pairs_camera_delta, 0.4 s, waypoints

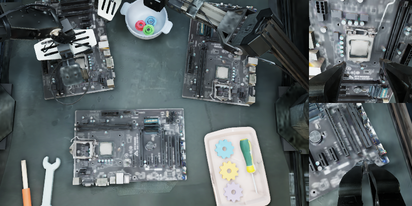R -174 -296 915, -59 1 81, 24 -95 19, 0. L -228 -135 860, -5 18 98, -95 29 -10, 56. Camera 865, 3 -19 -98

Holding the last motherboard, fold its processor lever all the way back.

R: position x=+1 y=+2 z=+5 rotation rx=-0.1 ry=+0.9 rz=-0.5 | L: position x=+6 y=-7 z=+9 rotation rx=-0.4 ry=+2.2 rz=+7.6
